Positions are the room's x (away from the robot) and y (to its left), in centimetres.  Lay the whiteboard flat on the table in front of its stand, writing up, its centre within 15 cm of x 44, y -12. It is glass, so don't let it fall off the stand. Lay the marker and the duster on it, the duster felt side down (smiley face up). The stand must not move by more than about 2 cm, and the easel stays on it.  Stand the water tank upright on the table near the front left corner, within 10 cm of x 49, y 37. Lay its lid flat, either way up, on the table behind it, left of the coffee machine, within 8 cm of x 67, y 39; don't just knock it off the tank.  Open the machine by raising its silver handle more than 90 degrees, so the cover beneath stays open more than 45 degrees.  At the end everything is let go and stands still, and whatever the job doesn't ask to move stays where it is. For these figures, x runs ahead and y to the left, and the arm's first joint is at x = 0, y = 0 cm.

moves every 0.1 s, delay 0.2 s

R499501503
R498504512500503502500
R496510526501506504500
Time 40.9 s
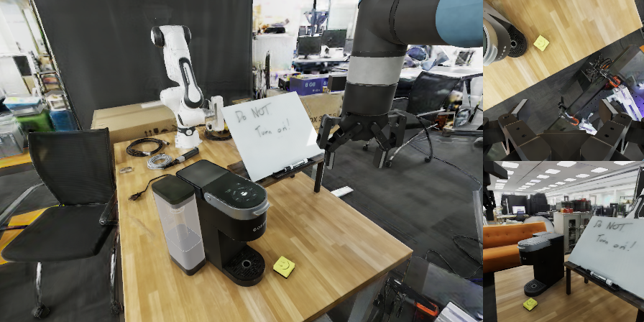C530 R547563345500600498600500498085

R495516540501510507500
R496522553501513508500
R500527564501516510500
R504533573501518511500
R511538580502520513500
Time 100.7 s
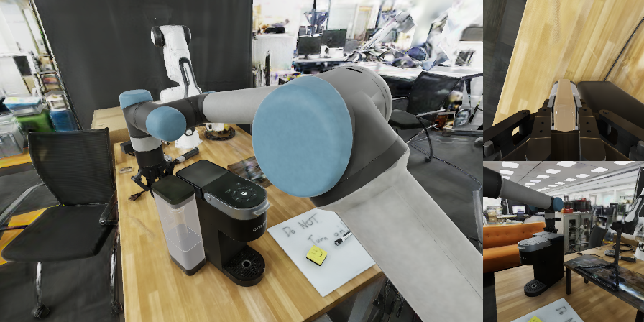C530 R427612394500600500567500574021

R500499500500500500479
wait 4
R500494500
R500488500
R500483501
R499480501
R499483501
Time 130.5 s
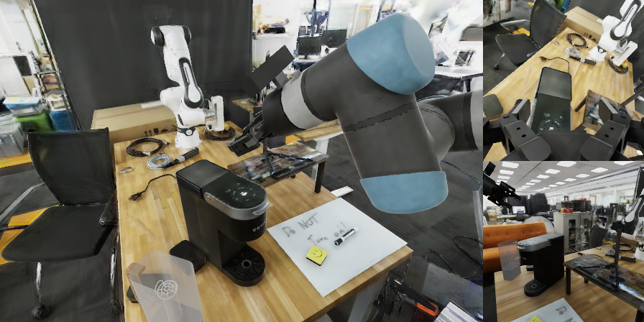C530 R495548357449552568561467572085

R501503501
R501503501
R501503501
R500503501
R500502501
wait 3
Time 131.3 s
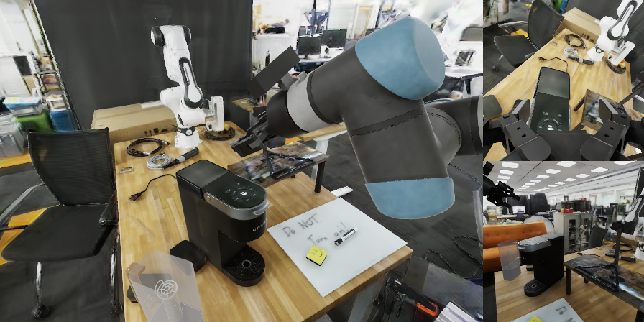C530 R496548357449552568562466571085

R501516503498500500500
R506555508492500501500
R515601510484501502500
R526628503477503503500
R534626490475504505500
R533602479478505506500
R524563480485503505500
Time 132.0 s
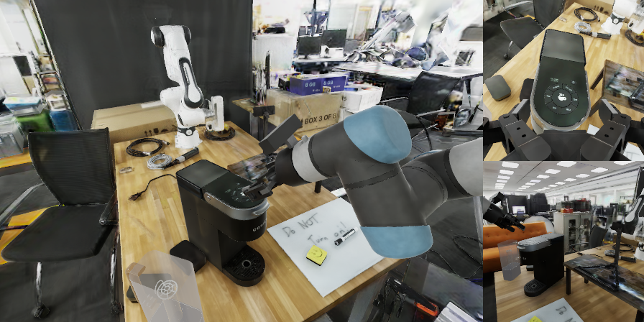C530 R502584359449565557564484575085

R511527490493502502500
R503505498
hold
hold
hold
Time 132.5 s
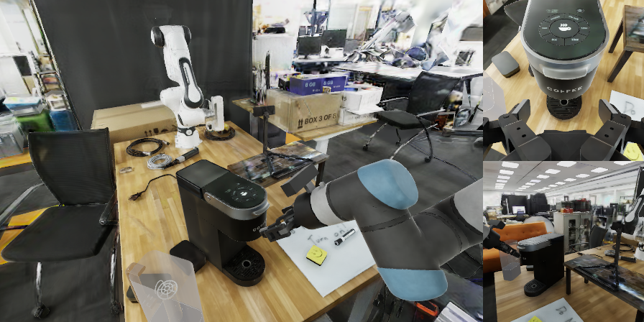C530 R510606353448571547567500574085

R497499502500500500460
R496498504501500500460
R495498505500500500460
R495498505500500501460
R494496505500500501460
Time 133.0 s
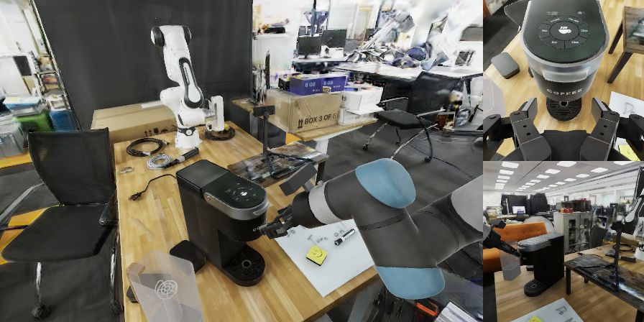C530 R509606354448571548567500574053

R494495504501500500460
R496492503500500500473
R497489503500500500488
R498485502
R499483501
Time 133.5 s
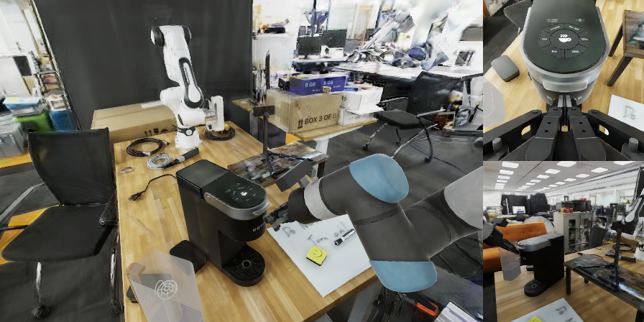C530 R508604355448571547567500574002

R500486500
R499486501
R499485502
R499486502
R498486502500500499499
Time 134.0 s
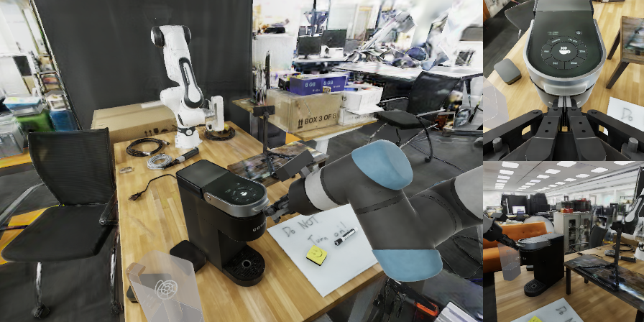C530 R507598356448571547567500574001

R498485502499500498499
R498485502
R498486502498499498499
R497485502497499497499
R497486502497500497499
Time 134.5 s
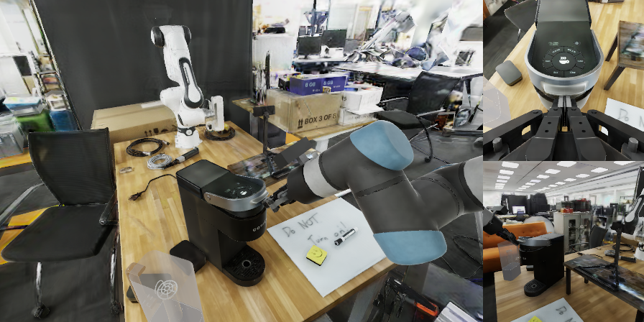C530 R507593356449573546567500574001

R497486502497500496499
R497486503497500496499
R497486503497500496499
R496487503497500496499
R495486503496500495499
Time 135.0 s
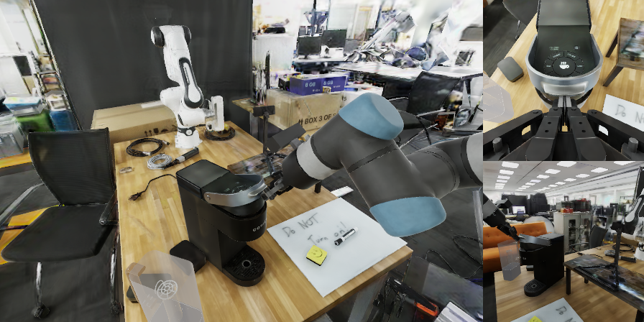C530 R506587357454579541567500574001

R496487503497500496499
R496487503497500497499
R495486504496500496499
R496488503497499497499
R498494502
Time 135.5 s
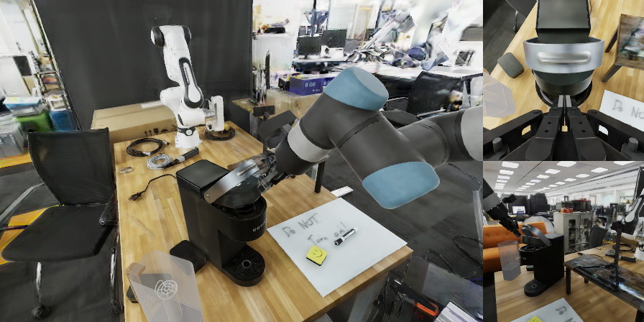C530 R504582359459584537567500574001

hold
hold
hold
hold
R502495498500500500540
R505492495500500500540
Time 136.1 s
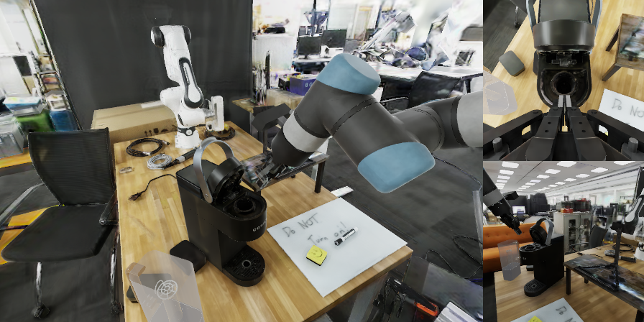C530 R504580359461585535567500574001

R507489493500500500540
R508489493500500500540
R508489493500500500540
R509489493500500500540
R508489493500500500534
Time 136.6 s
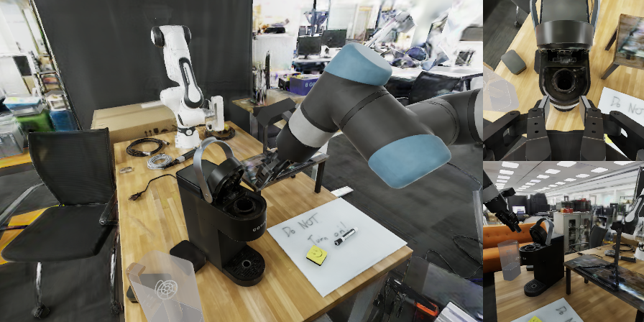C530 R506577357461585535567500574045

R508489494500501500523
R505493496500501500511
R502497499
hold
hold
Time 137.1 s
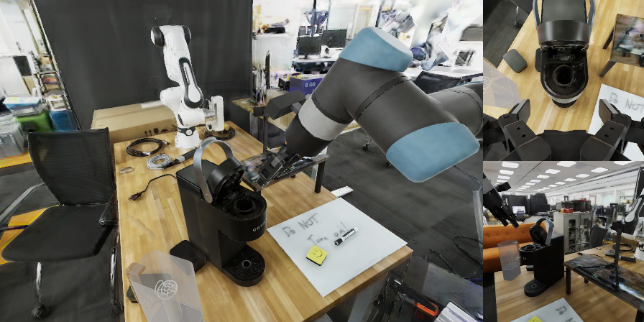C530 R509572354461585535567500574085

hold
hold
hold
hold
hold
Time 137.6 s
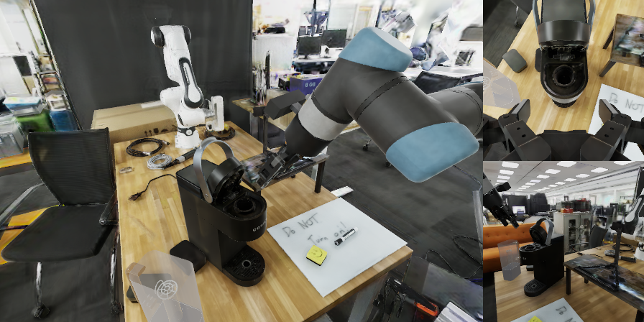C530 R509573354461585535567500574085

hold
hold
hold
hold
hold
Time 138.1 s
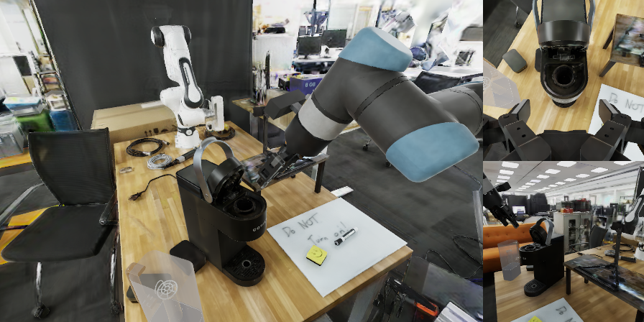C530 R509572354461585535567500574085

hold
hold
hold
hold
hold
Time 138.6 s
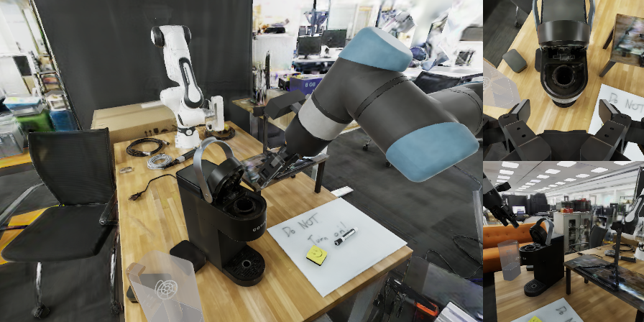C530 R509572354461585535567500574085

done
